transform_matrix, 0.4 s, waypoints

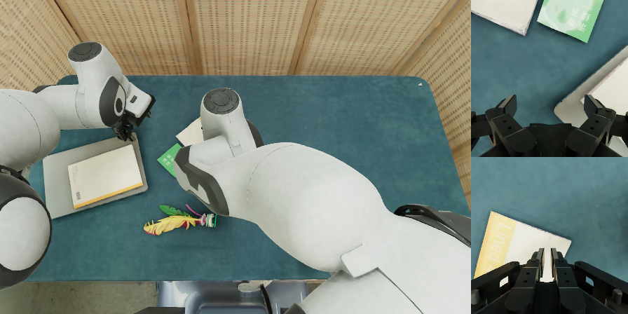R 511 39 76, 1 4 -100, -91 42 0, 10. L 623 300 72, -1 -4 -100, -91 41 -1, 85. Camera 211 0 851, 37 0 -93, 1 -100 1
right matrix: -0.421 -0.907 0.013 0.511 -0.906 0.421 0.039 0.039 -0.040 0.005 -0.999 0.076; gripper: 0.010
left matrix: -0.408 -0.913 -0.011 0.623 -0.912 0.408 -0.039 0.300 0.040 -0.006 -0.999 0.072; gripper: 0.085

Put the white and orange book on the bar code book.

right matrix: -0.556 -0.831 0.014 0.502 -0.830 0.556 0.041 0.012 -0.042 0.011 -0.999 0.064
left matrix: -0.550 -0.835 -0.014 0.654 -0.834 0.550 -0.042 0.248 0.043 -0.012 -0.999 0.062
